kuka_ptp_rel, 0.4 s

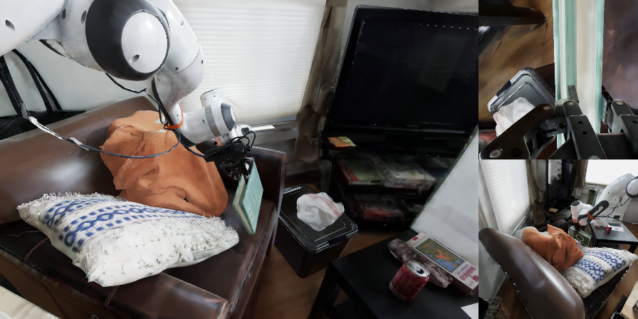R joints -14 66 8 -75 -43 137 17, 716 -164 352, 3 -37 -93, -9 92 -38, 24. Camera 35 -389 861, 81 29 -50, 37 -93 5

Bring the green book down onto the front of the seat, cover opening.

PTP_REL {A1 -1.72, A2 0.24, A3 1.60, A4 0.41, A5 1.67, A6 0.06, A7 -2.30}
GRIP(0.0)
